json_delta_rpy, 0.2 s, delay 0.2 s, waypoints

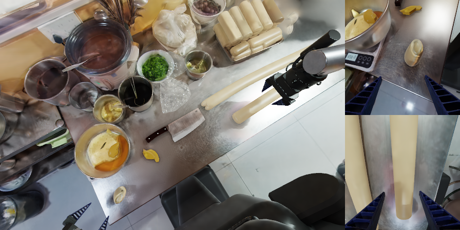R 225 -541 88, 1 0 -100, -100 -4 -1, 69. L 189 316 80, 38 -62 -68, -91 -38 -16, 84. Camera 230 -40 772, 20 -12 -97, -51 -86 0

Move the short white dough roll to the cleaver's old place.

{"right": {"position": {"x": -4.9, "y": -12.6, "z": -2.0}, "rotation": {"roll": 0.0, "pitch": 0.2, "yaw": -0.3}, "grip": 0.67}, "left": {"position": {"x": -0.1, "y": -0.3, "z": -0.1}, "rotation": {"roll": 0.0, "pitch": 0.4, "yaw": 0.3}, "grip": 0.82}}
